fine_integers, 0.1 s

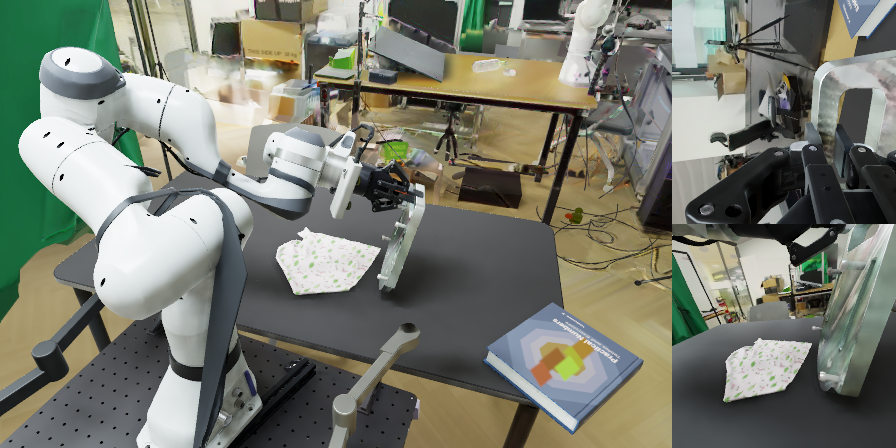R 476 -239 271, 25 -92 -29, -8 28 -96, 15. Camera -403 -414 778, 77 32 -55, 39 -92 0
47574,-23893,27090,-3189,23789,-17719,1529

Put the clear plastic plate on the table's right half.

49217,-30225,25625,-3496,25919,-14977,9
